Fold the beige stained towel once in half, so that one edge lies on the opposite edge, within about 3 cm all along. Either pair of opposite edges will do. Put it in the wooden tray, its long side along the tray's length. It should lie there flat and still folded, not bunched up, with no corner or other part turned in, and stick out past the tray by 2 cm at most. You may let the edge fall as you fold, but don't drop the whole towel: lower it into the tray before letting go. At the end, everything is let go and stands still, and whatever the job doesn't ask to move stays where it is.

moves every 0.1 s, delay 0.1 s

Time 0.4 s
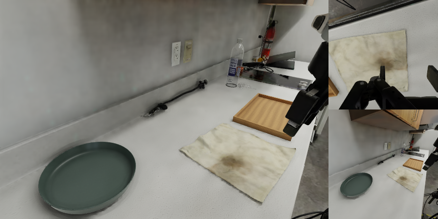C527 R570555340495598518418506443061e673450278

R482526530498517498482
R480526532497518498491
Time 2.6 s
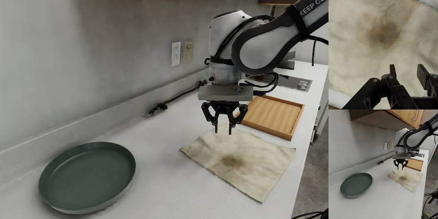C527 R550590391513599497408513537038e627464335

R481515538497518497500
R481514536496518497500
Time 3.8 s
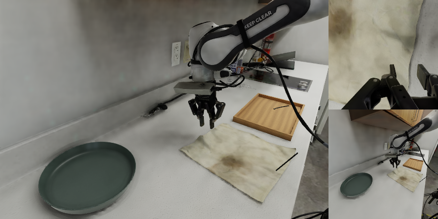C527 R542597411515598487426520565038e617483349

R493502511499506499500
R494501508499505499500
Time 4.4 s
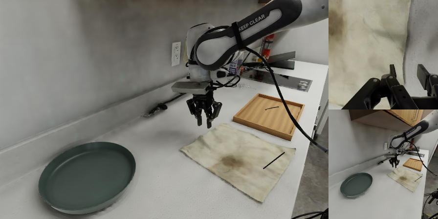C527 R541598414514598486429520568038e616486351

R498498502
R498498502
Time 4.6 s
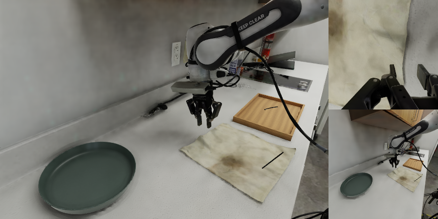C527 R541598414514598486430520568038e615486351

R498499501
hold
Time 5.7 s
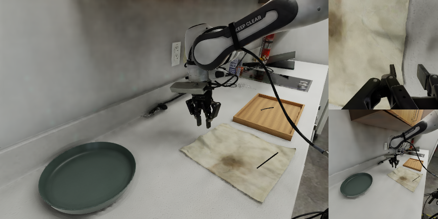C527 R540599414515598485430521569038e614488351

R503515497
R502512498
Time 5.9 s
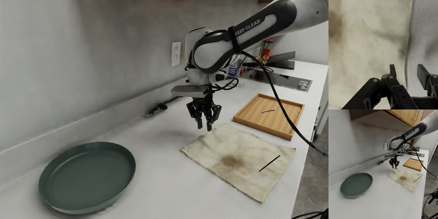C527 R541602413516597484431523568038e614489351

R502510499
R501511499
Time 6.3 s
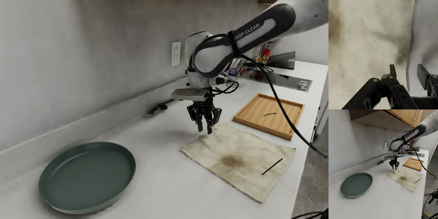C527 R542605412516597484431523568038e614489352

R501511498
R501508499502500501462
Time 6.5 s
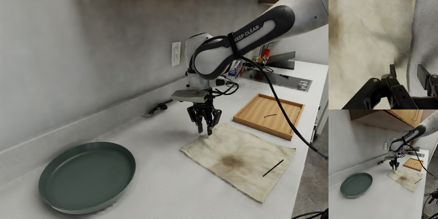C527 R542606412516597484431523568038e614490352

R501506500502500501462
R500503500502500501465
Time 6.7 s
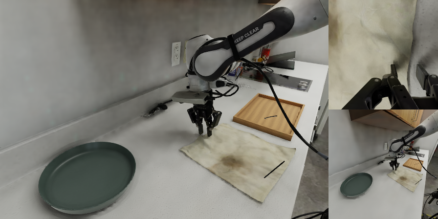C527 R542607412516597484431523568030e614490352

R500503500502500502475
R500502500502500502484
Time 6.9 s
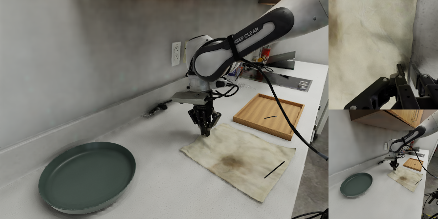C527 R542607412516597484431523569012e614490352

R501502499501500501491
R502501499501500501491
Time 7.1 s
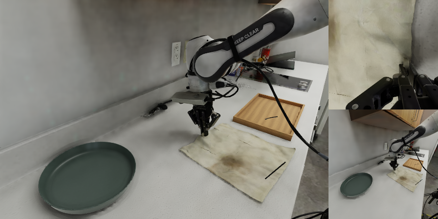C527 R542607412515598484431522569009e614490352

R502500499501500500491
R502500498
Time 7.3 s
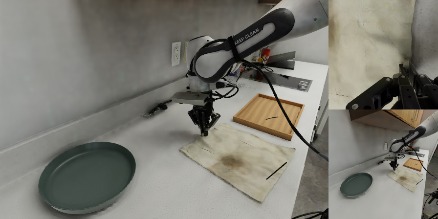C527 R542608412515598485431521569009e614490352

R502500498
R502500499
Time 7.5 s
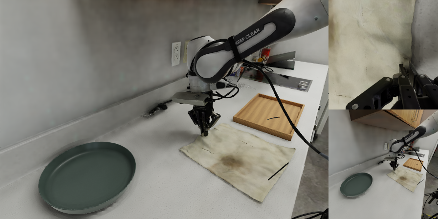C527 R542608412514598485431521569009e614489352

R502500499
hold
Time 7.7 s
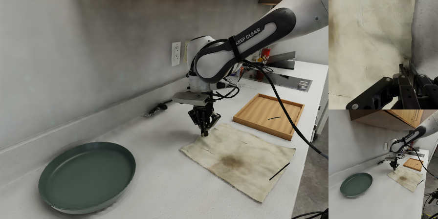C527 R542608412514598485431521569009e614489351

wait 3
R502482499505499505491
R503465499511499511491
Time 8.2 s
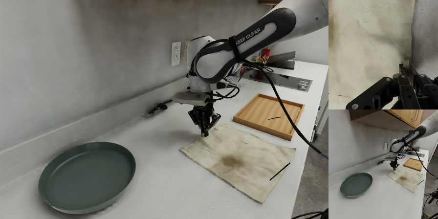C527 R542608412514598485431521569009e614489351

R507449495516499516491
R514438489519500518491
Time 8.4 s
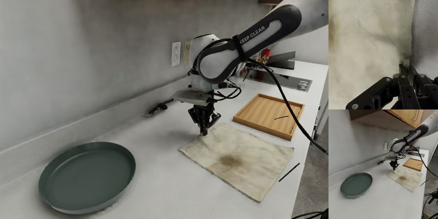C527 R540605413508599491429512570009e616484349

R523436481519500519491
R529439474520500519491
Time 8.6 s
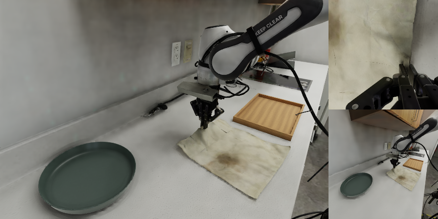C527 R540597413499600501429498570009e621475344

R534445468519500520491
R537449464519500520491
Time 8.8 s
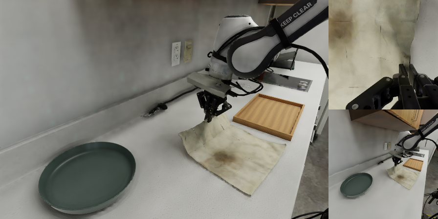C527 R543589411488599511430484569009e628465337

R541453460514500514491
R543456457509500509491
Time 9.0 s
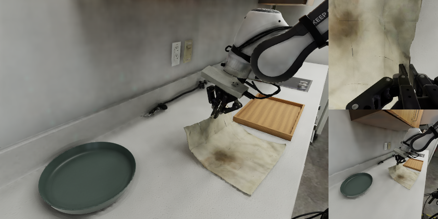C527 R548583406479596520432471567009e634458329

R541463458505500505491
R538468461503500503491
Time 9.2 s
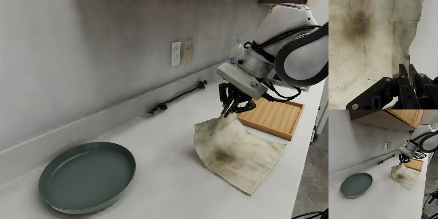C527 R553579402476594524433466566009e639454323

R533475466502499502491
R532484468
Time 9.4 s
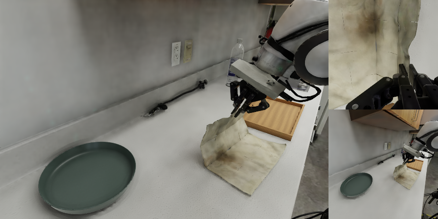C527 R559575395475594525434465567009e644450315

R531491469502498501491
R529496469502498501491
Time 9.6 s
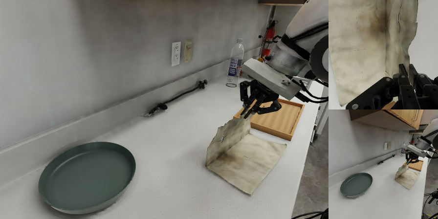C527 R566574389475594525435465567009e649448307

R527504469501498500491
R524509470
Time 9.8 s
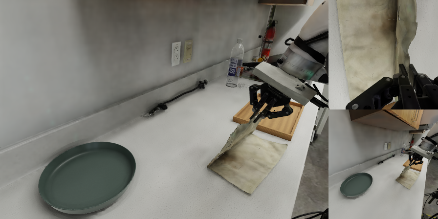C527 R572575384475594525435465568009e652447303

R523514472500497499491
R515509481
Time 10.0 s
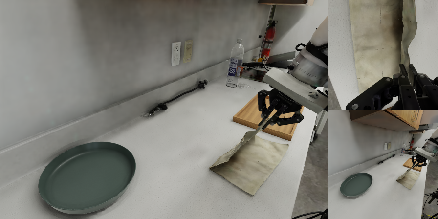C527 R575577380476594524435466568009e654447300

R513513484498497497491
R512517486495498495491
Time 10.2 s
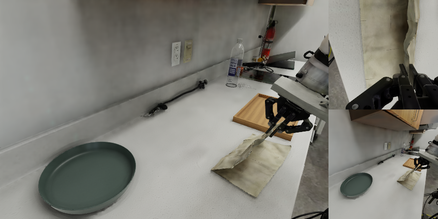C527 R580580376477595523434468568009e655447299

R512521485493498493491
R509519488493498493491
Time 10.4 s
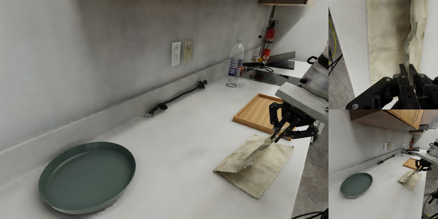C527 R584584372480596520433472569009e655447298

R505518491493498493491
R503517493494498494491
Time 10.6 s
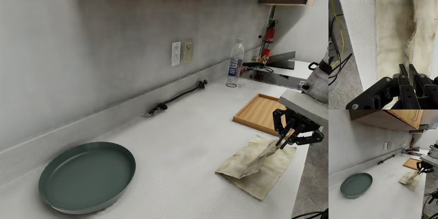C527 R586587370483597518432475570009e655447298

R501516495494498494491
R500514498495498495491
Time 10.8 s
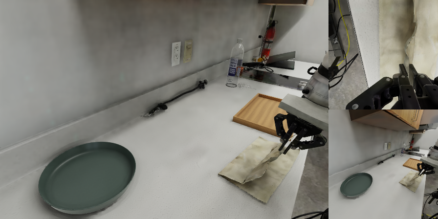C527 R589590367486598514432480570009e654447300

R498512500496498496491
R497510501497498496491
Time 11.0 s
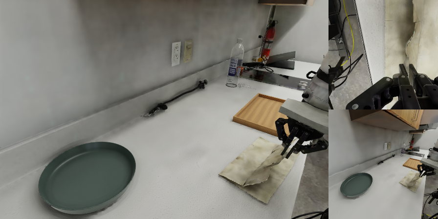C527 R590592366488599512431483570009e653447300

R496508502497498496491
R496508502497498497491
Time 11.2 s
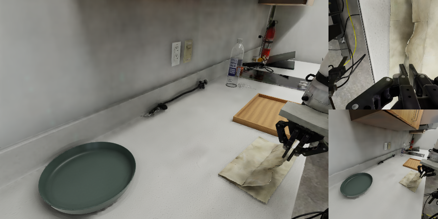C527 R591594365490599510431485570009e653447302

R496507502497499497491
R496507502497499497491
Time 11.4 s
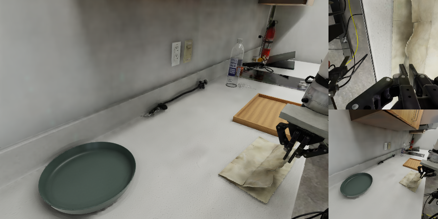C527 R591595364490599509430487570009e652447302

R495505503497499497525
R493503505498499498525
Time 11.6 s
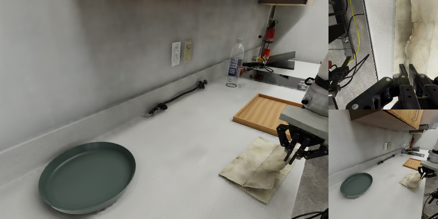C527 R592596363491599508430488571009e652447303

R492502506498499498524
R491500507499499499515
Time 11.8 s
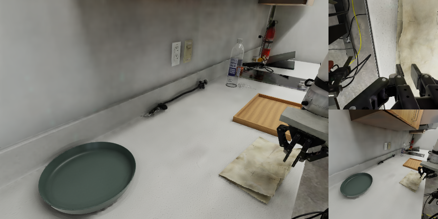C527 R593596363492599508430489571023e652447303

R490500507499499499507
R490499508
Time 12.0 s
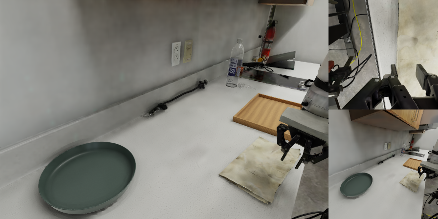C527 R593597363492599507430489571034e651447303

R490499507
R493500506
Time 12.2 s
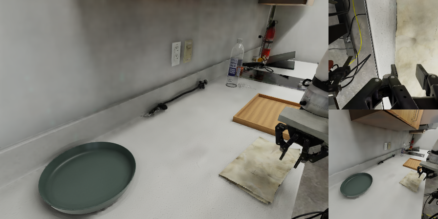C527 R592596364493599507430490570034e651447304

R495501503
R498501501
